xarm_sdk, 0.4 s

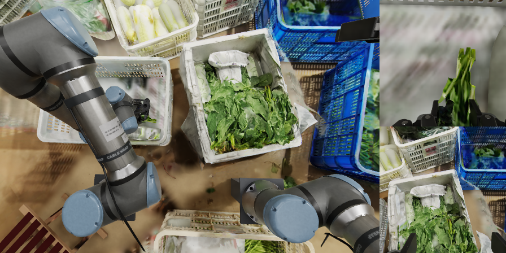R 382 -324 792, 47 2 -88, 2 -100 -1, 87. L 372 268 74, -7 -12 -99, -100 0 7, 40. Camera 150 -14 1129, 16 2 -99, 2 -100 -1
right.set_servo_cartesian([381.6, -323.9, 791.8, -179.3, -28.2, 0.6])
right.set_gripper_position(848)
left.set_servo_cartesian([372.1, 268.0, 74.1, 175.9, -6.8, -89.6])
left.set_gripper_position(384)

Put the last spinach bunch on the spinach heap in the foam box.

right.set_servo_cartesian([381.6, -323.9, 791.9, -179.3, -28.2, 0.6])
right.set_gripper_position(849)
left.set_servo_cartesian([374.5, 267.6, 107.3, 175.9, -6.7, -89.6])
left.set_gripper_position(374)
